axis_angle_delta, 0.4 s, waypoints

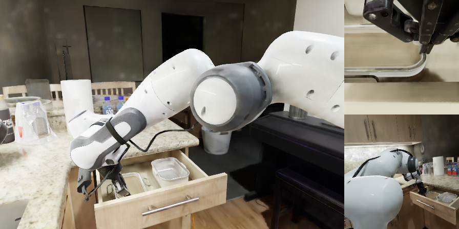R 663 285 -108, -3 -39 -92, -100 9 -1, 3. Camera 1 427 358, 87 -43 -24, -45 -89 -1

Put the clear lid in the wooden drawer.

position: -0.5 -0.3 -0.4; rotation: -0.93 -0.27 0.26 1.8; gripper: 0.0
